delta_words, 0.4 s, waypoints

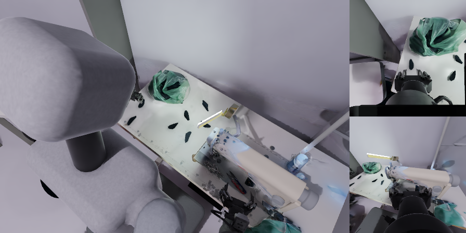R 236 932 220, 31 58 75, 92 2 -39, 89. L -223 1088 735, 10 97 24, 92 0 -38, 45. Camera 1159, -1 86 50, 100 2 0

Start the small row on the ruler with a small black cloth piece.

L right 9 down 51 away 23 tipaway 0 open 1
